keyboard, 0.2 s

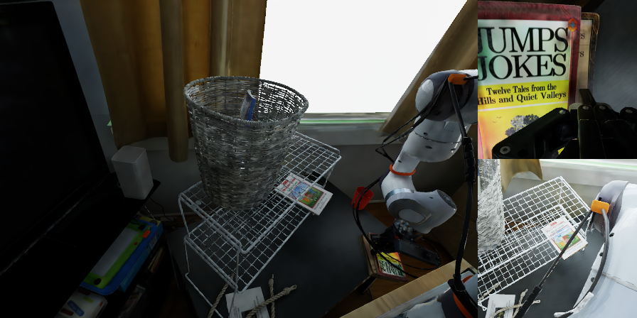R 589 827 503, -24 97 5, -95 -24 19, 0. Camera 869, 4 61 79, 100 -6 0

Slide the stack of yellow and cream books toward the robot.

> d25 r4 w3 i1 q2 j6
